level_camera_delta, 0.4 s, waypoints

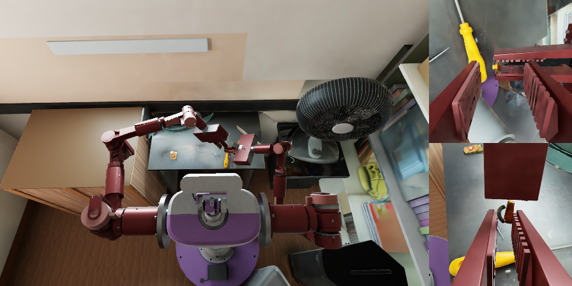R 46 1129 555, -78 57 27, 32 -1 95, 10. L 21 1101 564, 55 81 -19, 77 -58 -28, 31. Camera 1358, -2 88 47, 100 2 0

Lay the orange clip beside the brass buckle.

R500500500500500500490 L502516500500500500493
